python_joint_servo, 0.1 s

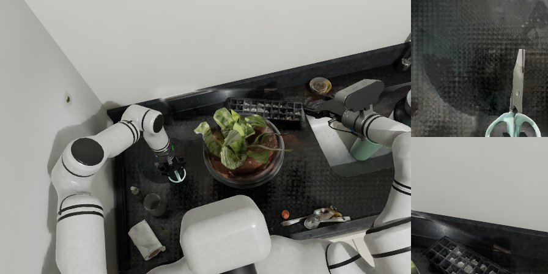R joints 7 111 -49 -115 -128 -85 152, 431 -326 246, 79 21 -57, 27 -96 2, 62. L joints -87 -90 1 -48 55 -57 -50, 387 137 63, -4 -1 -100, 28 -96 0, 13. Camera 1 1 960, 49 1 -87, -18 -98 -11
right.servo_j([0.118, 1.942, -0.863, -2.000, -2.238, -1.481, 2.656])
right.gripper.move(0.062)
left.servo_j([-1.525, -1.566, 0.013, -0.841, 0.955, -1.003, -0.881])
left.gripper.move(0.013)

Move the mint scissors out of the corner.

left.servo_j([-1.592, -1.449, -0.007, -0.958, 0.942, -1.047, -0.920])
left.gripper.move(0.000)
